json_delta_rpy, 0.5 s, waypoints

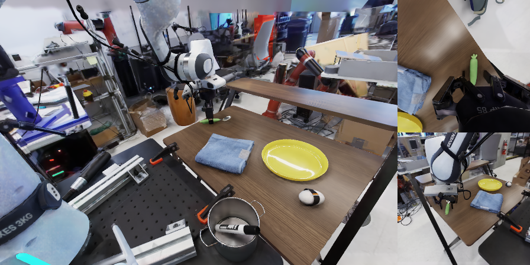R 605 266 16, 0 0 -100, 62 79 0, 57. Camera 174 -333 419, 43 73 -53, 80 -58 -15

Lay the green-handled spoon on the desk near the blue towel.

{"arm": {"position": {"x": 0.6, "y": -0.2, "z": -0.6}, "rotation": {"roll": -0.1, "pitch": 0.1, "yaw": -0.2}, "grip": 0.00}}
